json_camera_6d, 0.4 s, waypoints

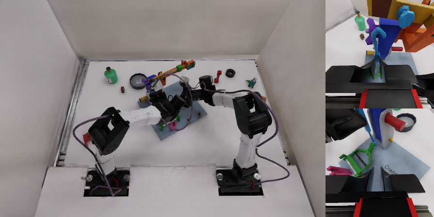R 79 -36 1037, -91 8 41, 20 -78 59, 20. L -44 -60 976, -46 -62 64, 86 -49 15, 14. Camera 950, -1 -50 -87
{"right": {"position": [0.079, -0.036, 1.037], "rotation": [-0.369, -0.621, -0.691, 0.197, -0.779, 0.595], "gripper": 0.020}, "left": {"position": [-0.044, -0.060, 0.976], "rotation": [-0.220, -0.620, -0.753, 0.862, -0.485, 0.148], "gripper": 0.014}}

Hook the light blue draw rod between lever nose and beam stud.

{"right": {"position": [0.079, -0.036, 1.037], "rotation": [-0.369, -0.622, -0.690, 0.196, -0.778, 0.596], "gripper": 0.020}, "left": {"position": [-0.041, -0.063, 0.975], "rotation": [-0.228, -0.613, -0.756, 0.861, -0.490, 0.137], "gripper": 0.000}}
